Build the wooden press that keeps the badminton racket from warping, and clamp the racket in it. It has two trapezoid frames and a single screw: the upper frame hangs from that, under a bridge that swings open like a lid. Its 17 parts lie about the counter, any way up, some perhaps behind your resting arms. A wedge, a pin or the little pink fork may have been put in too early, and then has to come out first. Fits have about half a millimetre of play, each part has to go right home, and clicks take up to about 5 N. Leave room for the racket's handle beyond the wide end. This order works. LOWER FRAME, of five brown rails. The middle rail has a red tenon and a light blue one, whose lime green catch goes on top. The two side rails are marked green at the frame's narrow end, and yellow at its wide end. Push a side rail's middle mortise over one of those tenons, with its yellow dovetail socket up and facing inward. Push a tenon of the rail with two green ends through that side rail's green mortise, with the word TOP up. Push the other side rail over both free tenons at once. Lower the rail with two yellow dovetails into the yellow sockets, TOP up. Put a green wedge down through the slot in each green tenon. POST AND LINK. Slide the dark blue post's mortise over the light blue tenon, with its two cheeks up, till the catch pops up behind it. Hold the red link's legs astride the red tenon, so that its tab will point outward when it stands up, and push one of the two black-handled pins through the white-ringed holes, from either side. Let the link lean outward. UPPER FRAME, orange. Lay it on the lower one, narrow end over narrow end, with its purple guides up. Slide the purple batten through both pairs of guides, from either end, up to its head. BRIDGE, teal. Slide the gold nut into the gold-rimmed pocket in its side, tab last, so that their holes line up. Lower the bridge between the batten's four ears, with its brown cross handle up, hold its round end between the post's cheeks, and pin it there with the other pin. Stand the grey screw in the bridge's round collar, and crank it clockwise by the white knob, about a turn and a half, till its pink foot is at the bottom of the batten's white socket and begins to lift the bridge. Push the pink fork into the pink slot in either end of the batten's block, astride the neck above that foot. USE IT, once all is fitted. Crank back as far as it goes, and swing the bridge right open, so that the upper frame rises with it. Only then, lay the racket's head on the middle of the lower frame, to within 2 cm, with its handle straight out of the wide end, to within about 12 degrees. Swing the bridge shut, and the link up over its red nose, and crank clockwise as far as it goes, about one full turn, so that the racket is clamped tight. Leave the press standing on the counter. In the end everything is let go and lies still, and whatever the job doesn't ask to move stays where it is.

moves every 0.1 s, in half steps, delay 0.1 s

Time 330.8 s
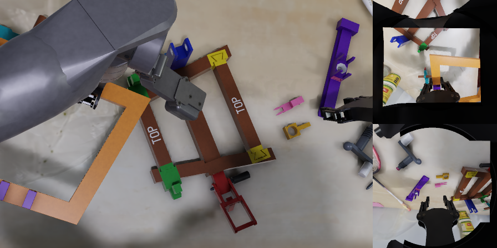C574 R605683306487594531407500462047e669598235 L495657302488599510468506406026e444570245

L548490517502510502490
L564492513502512500490
L576490514502514500490
L547492511502508500490e544476513
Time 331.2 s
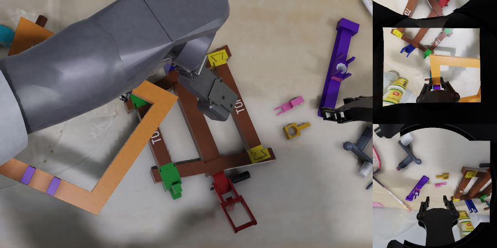C574 R605683306487594531407500462047e669598235 L506656304488599512460506408026e453566250

L549494505502510500490e545474509
L559492504502512502490
L574492500502516500490
L576492492502516500490
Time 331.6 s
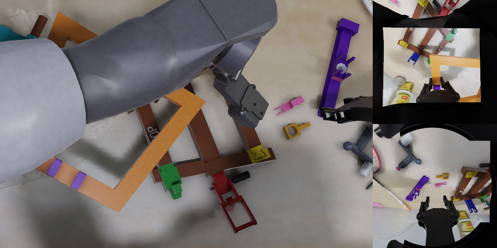C574 R605683306487594531407500462047e669598235 L517656304489599513453506412026e462563254

L575494484502514500490
L576494482502514500490e557480506
L549494491502510498490e542478498
L545492491504510500490
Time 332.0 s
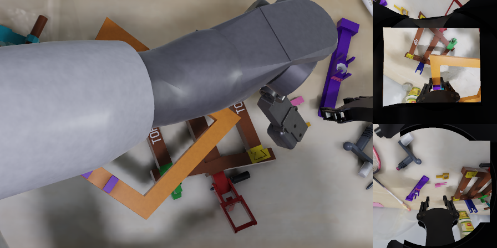C574 R605683306487594531407500462047e669598235 L531656300491599513445506417026e472561257

L557494484502512500490
L574496476500516500490
L551496485502510500490
L551500485500510498490
